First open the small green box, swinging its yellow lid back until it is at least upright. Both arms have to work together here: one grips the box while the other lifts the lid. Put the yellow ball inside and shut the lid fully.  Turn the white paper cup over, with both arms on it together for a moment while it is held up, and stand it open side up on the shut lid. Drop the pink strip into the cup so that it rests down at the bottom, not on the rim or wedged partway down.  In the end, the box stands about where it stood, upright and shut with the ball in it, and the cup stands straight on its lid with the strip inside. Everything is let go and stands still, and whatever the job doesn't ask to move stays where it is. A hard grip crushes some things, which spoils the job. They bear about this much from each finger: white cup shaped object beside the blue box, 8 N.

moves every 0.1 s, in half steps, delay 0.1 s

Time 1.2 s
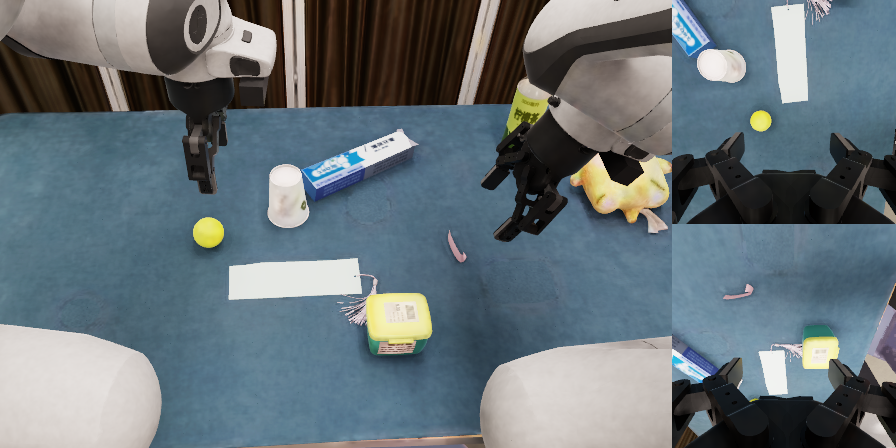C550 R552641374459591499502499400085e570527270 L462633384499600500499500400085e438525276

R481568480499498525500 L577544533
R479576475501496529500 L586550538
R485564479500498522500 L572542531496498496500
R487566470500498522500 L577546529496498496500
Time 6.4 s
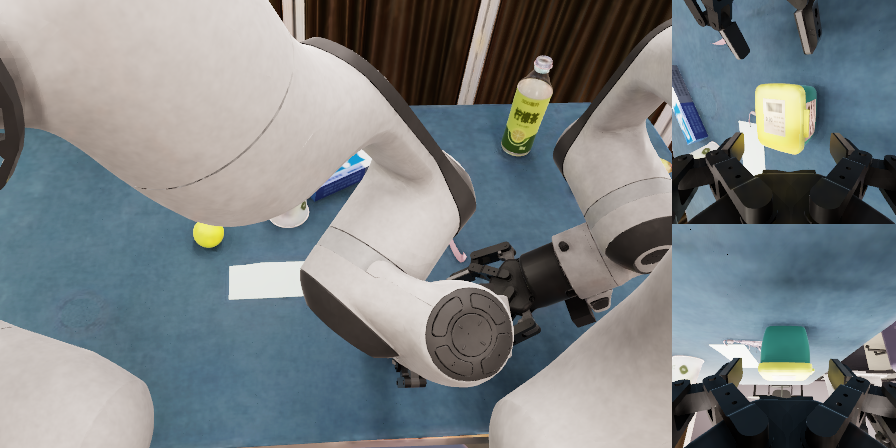C550 R543672355421561495506500400085e567526313 L523665346497585553504553415085e453525293

hold
R482516500
R462530499
R440548496
R427568487498492496500
R434574484497490495500
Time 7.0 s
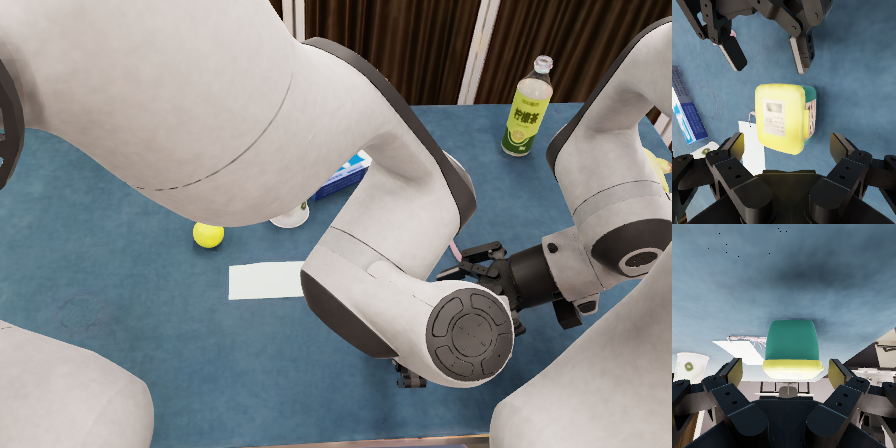C550 R538673357419559499502501400085e565527315 L523665346497585553504553415085e453525293

R446576482498488492500
R465564488499490494500 L498512510
R481552498499492494500 L497524517
R493538504500492496500 L498538523
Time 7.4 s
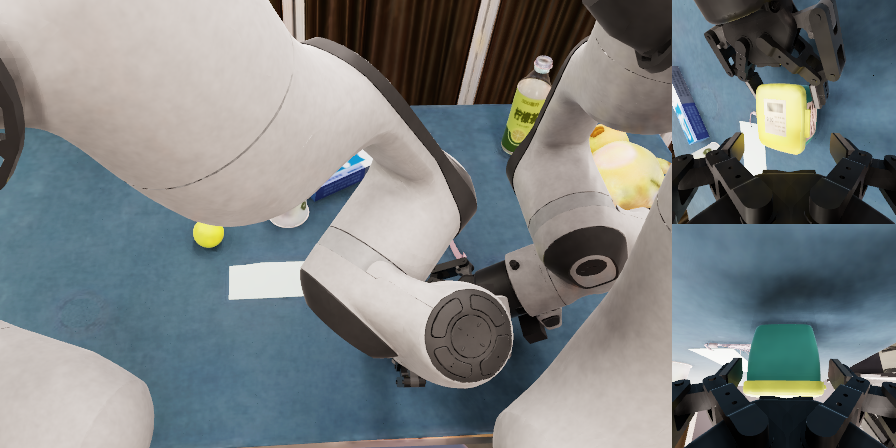C550 R529680354420560497504499400085e558529323 L523665347497584554503554416085e453525294

R498528505503494496500 L503550523
R498522505503494496500 L506556521493496499500
R497518504502494499500 L508560521492494497500
R497518504501494497460 L509548513492494497500
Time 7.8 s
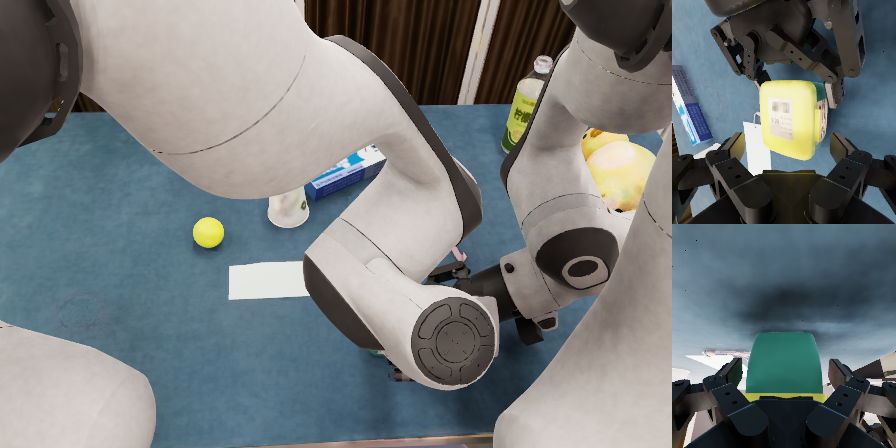C550 R529682354421561497504499400085e556531326 L522669351497583556503556418085e455526301

R497518504501494497460 L507536505492496497500
R496518502501494497460 L509524500493498499500
R498514501499496498460 L506516499
R499512498499498498460 L504506509
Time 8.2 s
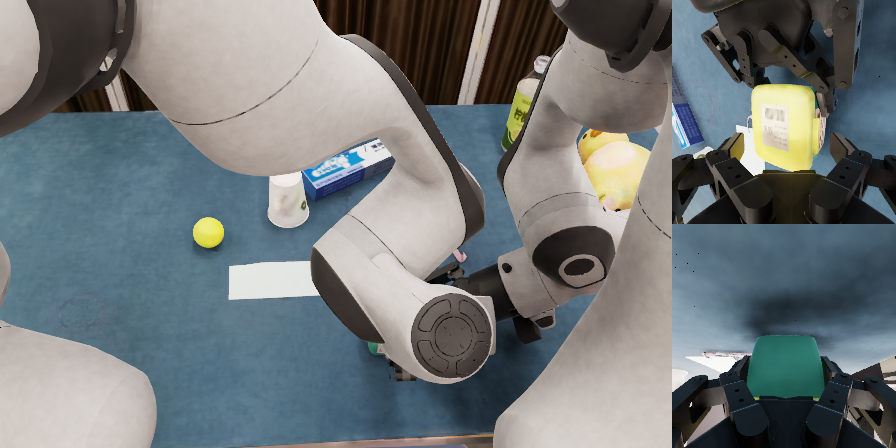C550 R528683355421561496505500400065e555531327 L522673352497584555504555416085e456528310

R501510497499498498460 L503502519
R501510497499498498460 L501492524
R501510497 L499486525
R501510497 L499476521
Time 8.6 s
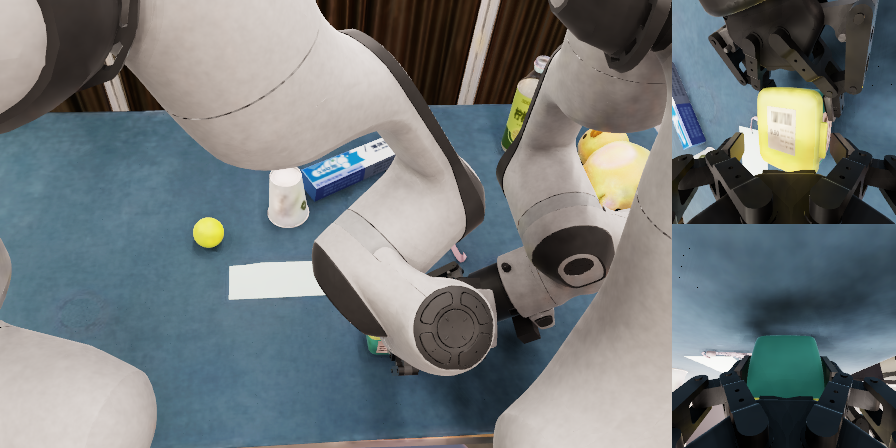C550 R528683355421561496506500400065e555531327 L522672355497584555505555417085e456528310

R501510497 L500466513
R503510496 L499452516
R503510496 L499440525
R503510496 L495432538
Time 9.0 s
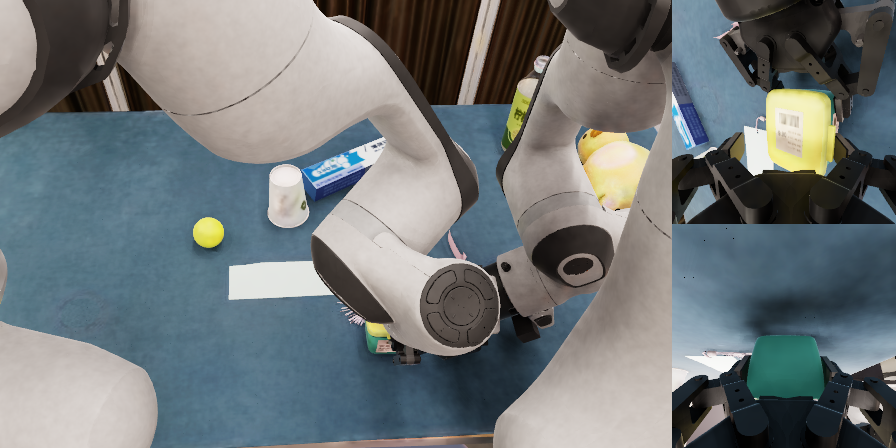C550 R528683355421561496505500400065e555531327 L523670357496585553505553415085e455527308

R502510495 L491430549
R502510495 L487436558
R502510495 L487446558
R502510495 L489462541
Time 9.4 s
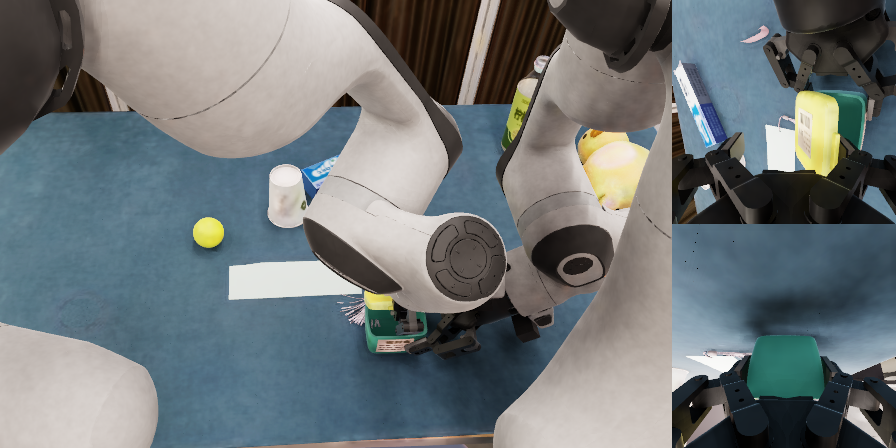C550 R528683355421561496505500400065e555531327 L523661364495584554505554416085e453525300

R502510495 L495474538
R502510495 L497482535
R502510495 L500486536
R502510495 L503490528
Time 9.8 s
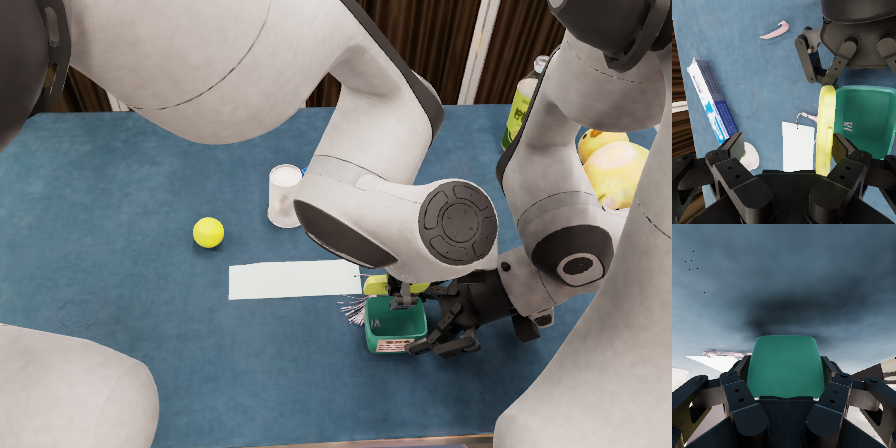C550 R528683355421561496505500400065e555531327 L521658371495583555505555417085e452525299

R502510495 L505494524496502496500
R502510495 L508498521496504496500
R502510495 L507500519494504496500
R502510495 L508504521494506496500
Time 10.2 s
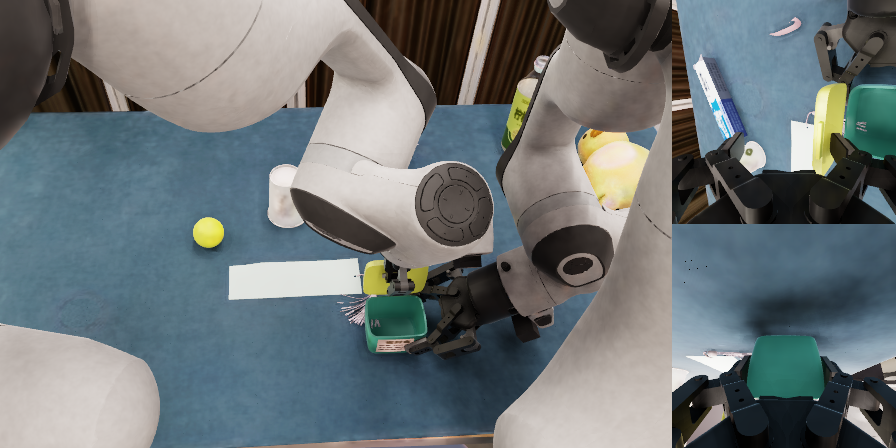C550 R528683355421561496505500400065e555531327 L520656374494583555506555417085e451525299

R502510495 L508504521494506496500
R502510495 L511506521494506496500
R502510495 L511506517494504496500
R502510495 L512506510496504496500
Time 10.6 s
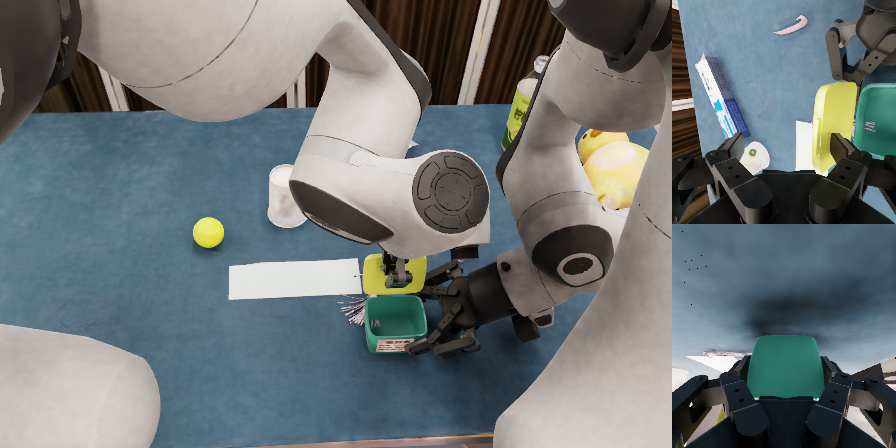C550 R528683355421561496505500400065e555531327 L519656377494583555506555417085e451525301

R502510495 L512506505496506496500
R502510495 L512504501496506497500
R502510495 L512504501496504497500
R502510495 L512502501496504496500
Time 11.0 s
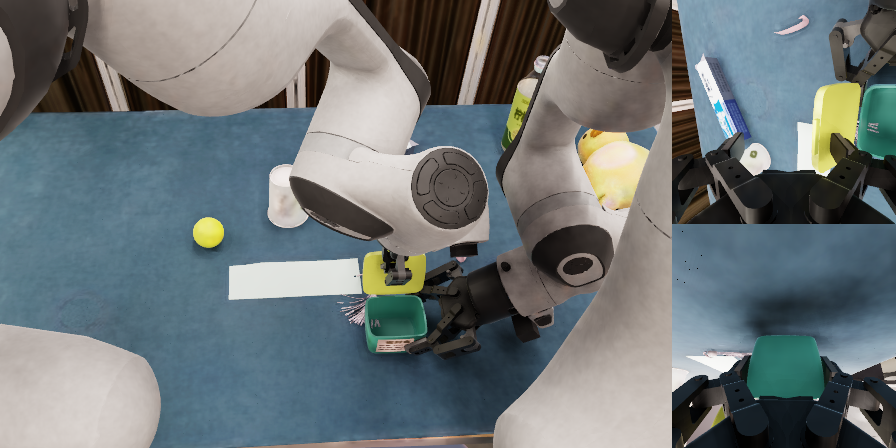C550 R528683355421561496505500400065e555531327 L520656378494584555505555417085e451525302

R502510495 L510502502496504497500
R502510495 L507502501
R502510495
R502510495
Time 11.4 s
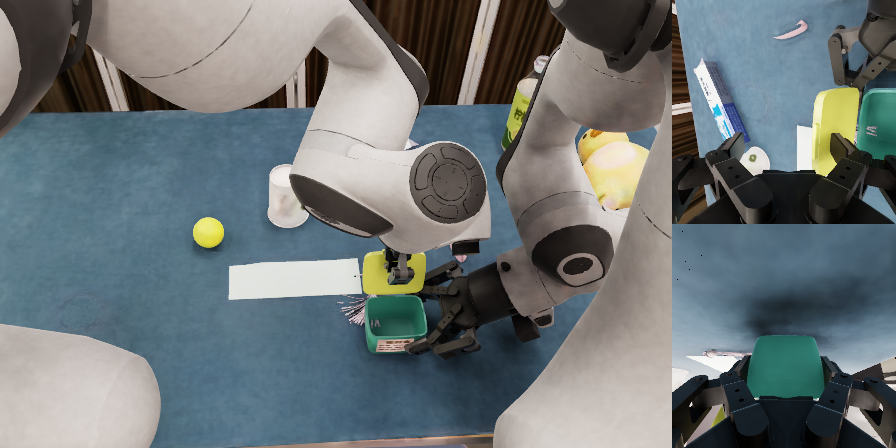C550 R528683355421561496505500400065e555531327 L521657378496584554505554416085e451525303

R502510495
R502510495
R502510495
R502510495
R502510495499498498520 L499480485
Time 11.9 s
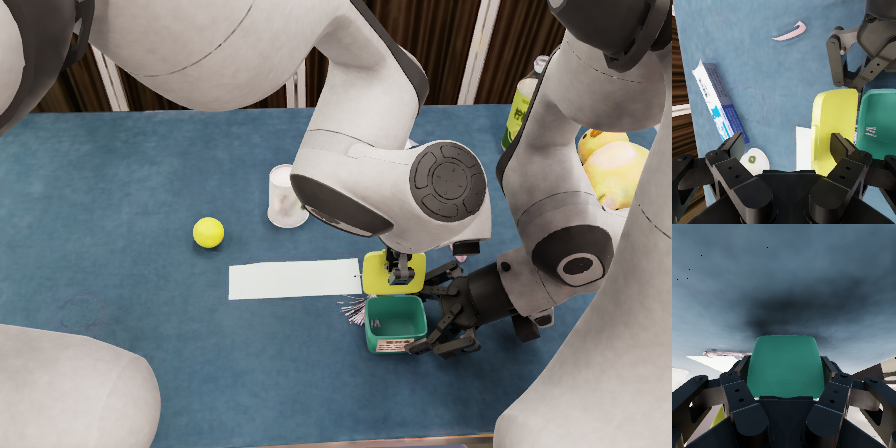C550 R528683355421561496505500400065e555532328 L521657378496585553505553415085e451525304

R502510495499498498520 L500460469
R502510495499498498520 L480444461496494497493
R503508496499498498514 L458432456496490497493
R514492502500500500506 L423452476494486496500
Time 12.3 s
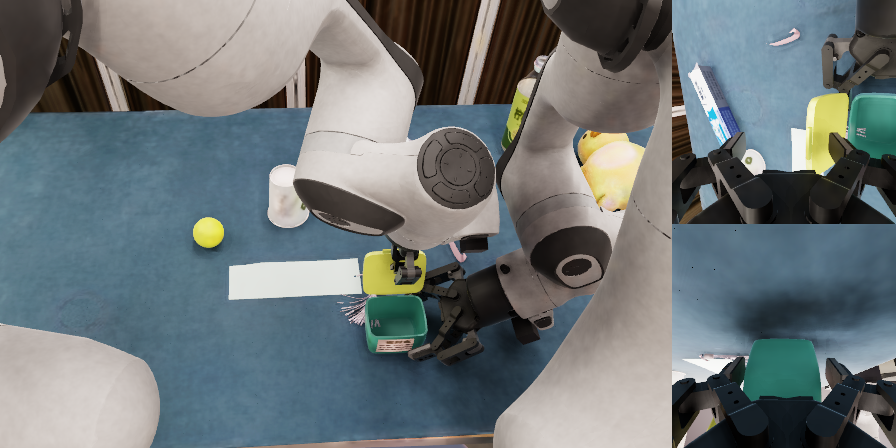C550 R528684354421561495506500400082e555532329 L523654376497587549506549413080e451525300

R527476504 L400476496494484496500
R538464505 L390500513491482496500
R552450505 L390520517486480494500
R557438507501500502500 L395528519483480493500
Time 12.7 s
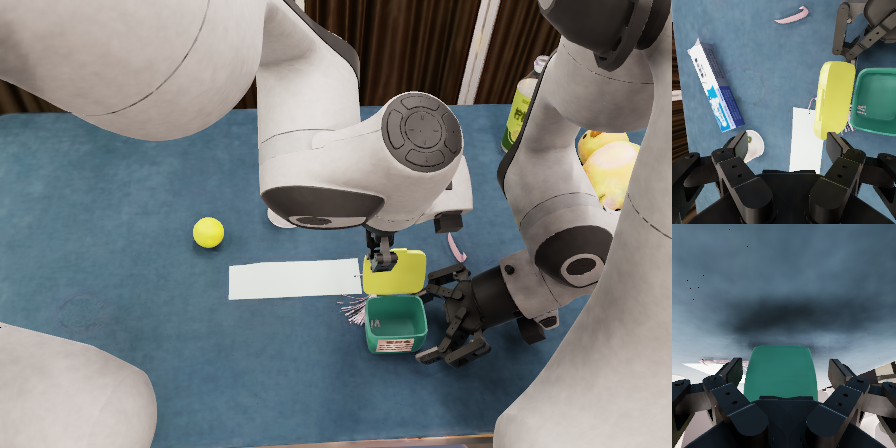C550 R531684354422562494508500400085e555532329 L512651377495589545512545412078e447524290

R555430508 L403528517483480493500
R554426509506496499492 L406528518482480491500
R553426507509490496492 L409530519482480491500
R554428504512484492494 L411532520482480491500
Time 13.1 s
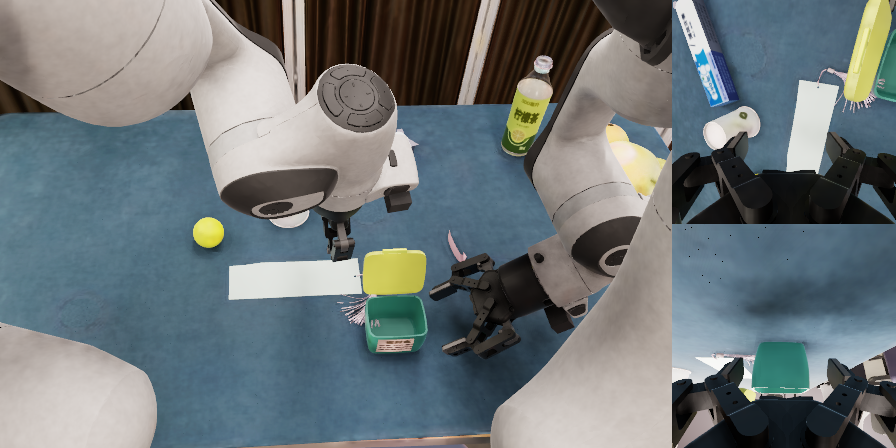C550 R540679355423563491512500401080e561529323 L497654381494593537522537410078e445524292

R547434505515482490500 L412536521480480492500
R543440505517480489500 L412538521479480490500
R539448503516480487500 L417538521479482490500
R537452502516478487500 L415538522479482490500
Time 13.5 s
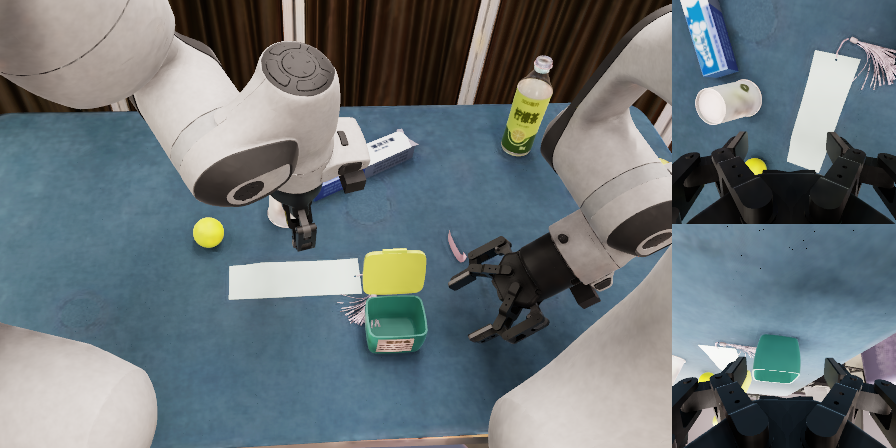C550 R547673356427567486524506403077e567526312 L484659386493596527531528409078e443523296

R538456501516478487500 L418536523482480491500
R537458502518478487500 L421534526482480491500
R537460502518480487500 L423532530482480491500
R537460502517480485500 L423532534482480491500
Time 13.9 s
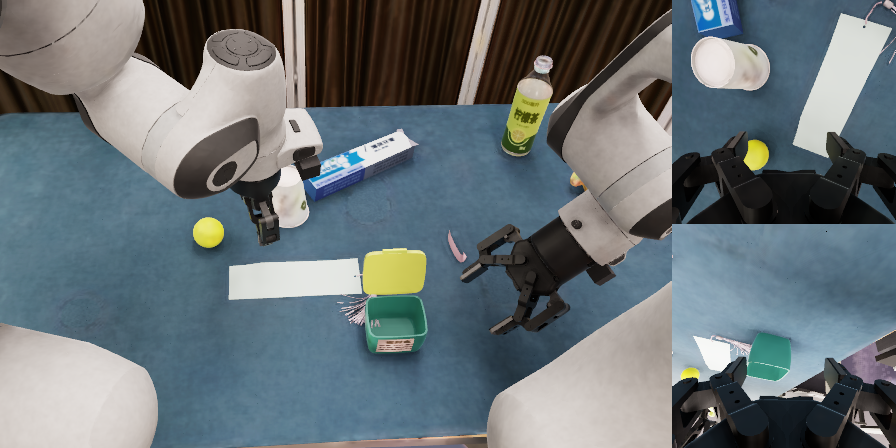C550 R552669356434572481538511408077e570525304 L470664390495598518540518410078e441524303

R534462501517480485500 L428530534480482492500
R526468503514488488500 L449524523484486495500
R514474502510494493500 L461520520485488496500
R509482500506500495500 L470516515487490496500
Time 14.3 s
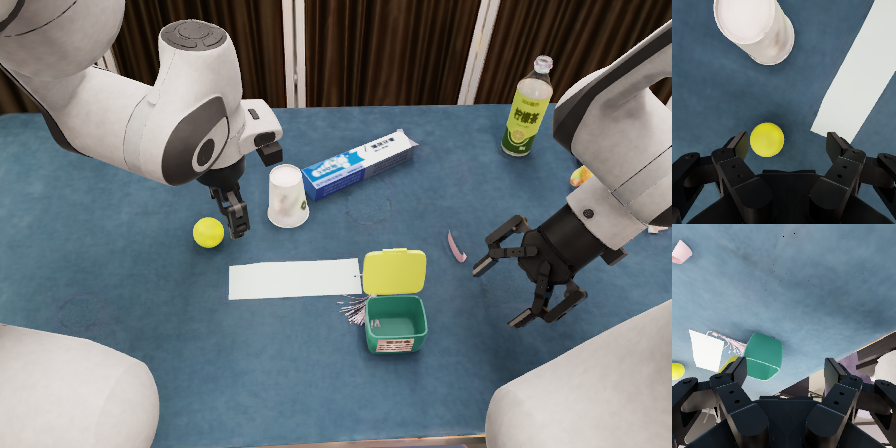C550 R556666357439577479548514413077e572524298 L459668395497599511548511413078e440525309

R507486496504502496500 L472514512487490496500
R506490495502502495500 L472512512487490496500
R506490495503504496500 L475510508489490496500
R505488497503504496500 L483506506489492496500
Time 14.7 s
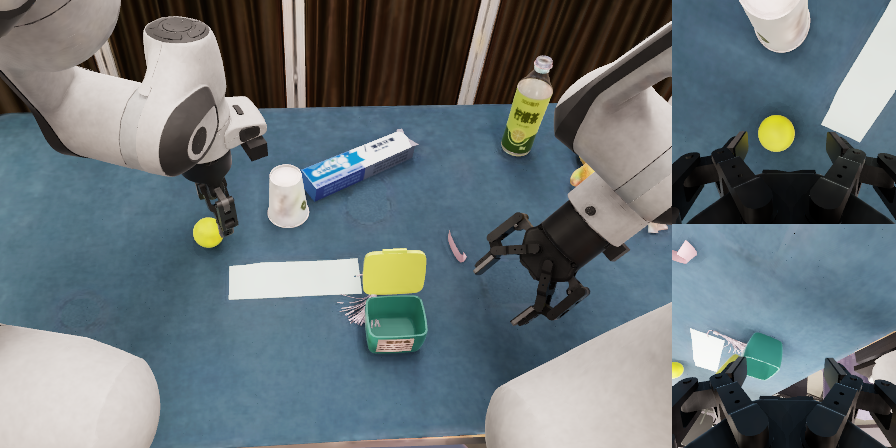C550 R557665357441578479549514414077e573524296 L454670397498600506551507414078e440526314

R501490497 L488504504491494496500
R496492497 L490504503491494496500
R495496498 L490504503492494497500
R496500497 L488504504492494497500
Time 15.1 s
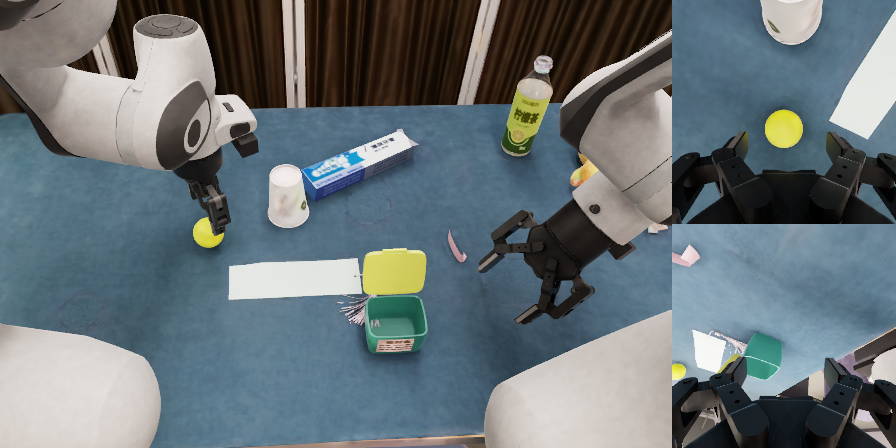C550 R558663357441578481548515413077e574524293 L451671398499600504553504415078e439527316

L492502502492494497500
R502504499 L497500499492494497500
R503504501 L503498496494496496500
R503504501 L505496497494496496500
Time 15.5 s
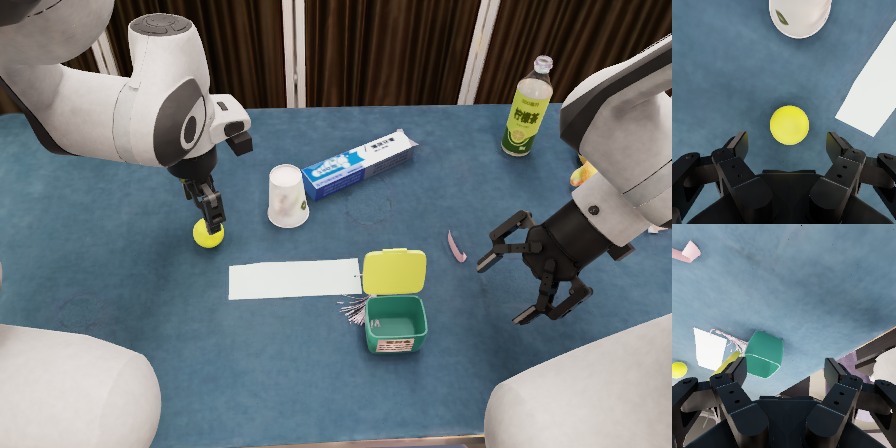C550 R557663356441578481547515413077e574524291 L448672399498600503554503416078e439527318

R503504501 L507496496494496496500
R503504501 L506496495495496498500
R503504501 L507496496
R503504501 L505498497
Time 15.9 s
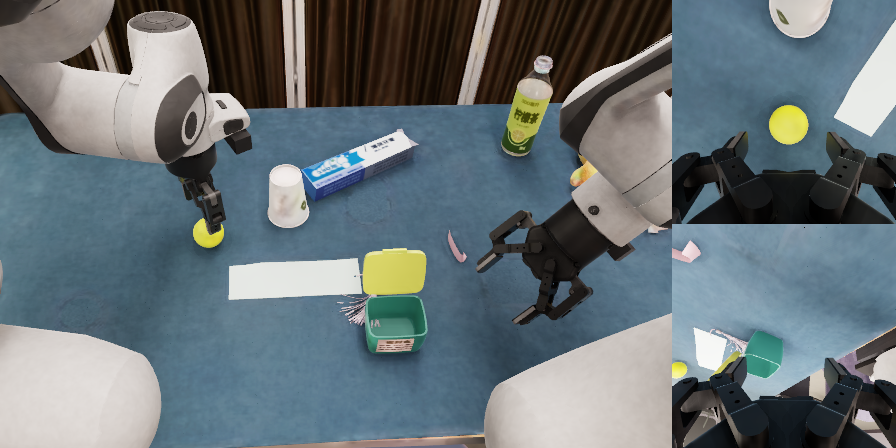C550 R557663356441578481547515413077e574524291 L449672399499600501555501417078e439527318

R503504501 L505498497
R504502503 L505498497
R502502504 L504498498
R502500504
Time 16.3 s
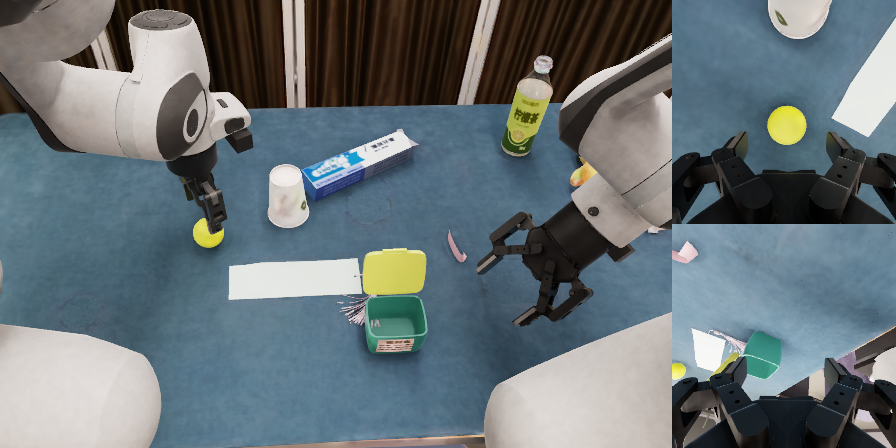C550 R557664356441578481548515413077e574524291 L449672399499600500556500417078e439527318

R502498504
R500498504
hold
hold
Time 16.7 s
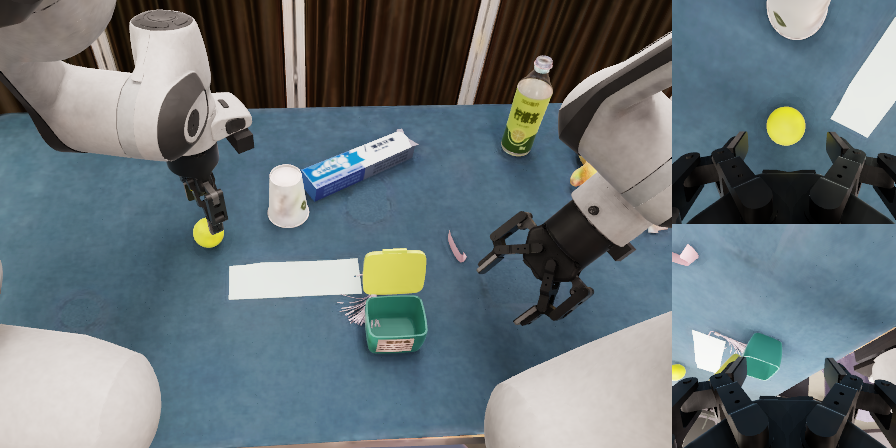C550 R558664356441579481548514413077e574524292 L449672398499600500555500417078e439527318

hold
hold
hold
L500514500502500499490
L500532500502500499490
